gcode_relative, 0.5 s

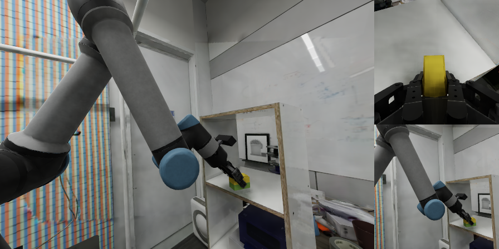R 616 -113 44, 59 -24 -77, -39 -92 -1, 30. Camera 215 -374 244, 58 81 4, 81 -58 -6

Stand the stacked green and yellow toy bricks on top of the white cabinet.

G91 G1 X-17.5 Y-0.5 Z16.7 A0.0 B0.0 C0.0 S0.2
